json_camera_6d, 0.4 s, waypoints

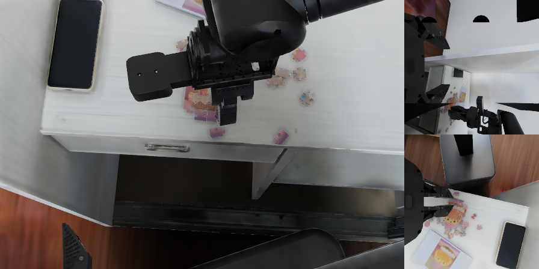R 31 -46 789, 0 26 97, -18 -95 25, 21. L -227 108 632, -14 -86 49, 99 -13 6, 108. Camera 797, 0 -25 -97
{"right": {"position": [0.031, -0.046, 0.789], "rotation": [-0.983, 0.177, -0.050, -0.183, -0.950, 0.253], "gripper": 0.021}, "left": {"position": [-0.227, 0.108, 0.632], "rotation": [-0.017, -0.495, -0.869, 0.990, -0.132, 0.055], "gripper": 0.108}}

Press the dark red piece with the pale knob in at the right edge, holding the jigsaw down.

{"right": {"position": [0.003, -0.060, 0.793], "rotation": [-0.783, 0.604, -0.152, -0.622, -0.759, 0.192], "gripper": 0.021}, "left": {"position": [-0.227, 0.108, 0.632], "rotation": [-0.017, -0.495, -0.869, 0.990, -0.132, 0.055], "gripper": 0.108}}
